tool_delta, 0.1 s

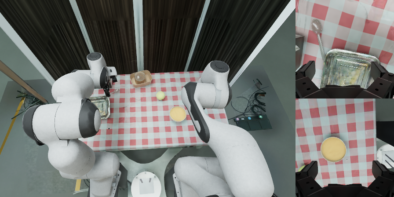R 261 837 419, -2 100 2, -5 2 -100, 85. L -265 985 594, 0 100 0, 30 0 -95, 85. Camera 1160, 0 88 48, 100 0 0

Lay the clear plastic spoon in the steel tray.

L504459535499500490500
